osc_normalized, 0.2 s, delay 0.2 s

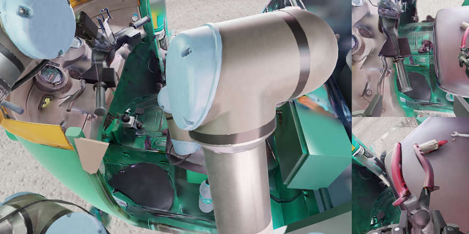R 570 60 194, 75 -7 -66, -43 -81 -40, 35. L 372 300 537, 50 1 -87, 0 -100 -1, 87. Camera -122 1 840, 67 10 -74, 9 -99 -5

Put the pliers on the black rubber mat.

[0.000, -0.003, -0.002, 0.002, -0.002, -0.006, 1.00, 0.000, 0.000, 0.000, 0.000, 0.000, 0.000, -1.00]
